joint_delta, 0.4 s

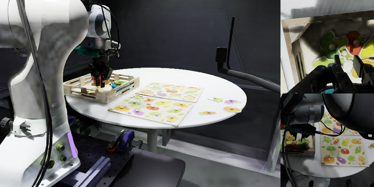R joints 21 24 -3 -127 8 146 24, 512 179 58, -6 5 -100, 18 98 4, 29. Camera -346 -408 371, 86 38 -33, 40 -92 0

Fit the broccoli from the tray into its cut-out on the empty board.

R494479500415555602535501
